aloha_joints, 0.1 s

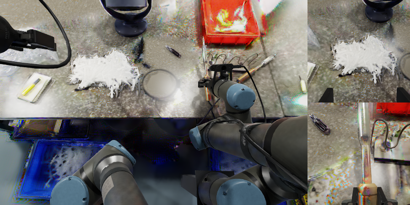R joints -67 -104 -150 22 79 14, 486 -245 61, 65 5 -76, 8 -100 0, 28. L joints -45 -55 -109 -86 71 42, 379 313 416, 47 -2 -88, -1 -100 2, 87. Camera 84 -3 769, 37 2 -93, 2 -100 -1
[-0.788, -0.960, -1.911, -1.506, 1.244, 0.727, 0.99, -1.169, -1.810, -2.625, 0.391, 1.385, 0.243, 0.32]

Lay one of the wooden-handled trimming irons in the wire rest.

[-0.788, -0.960, -1.911, -1.506, 1.244, 0.727, 0.99, -1.169, -1.811, -2.624, 0.391, 1.385, 0.239, 0.00]
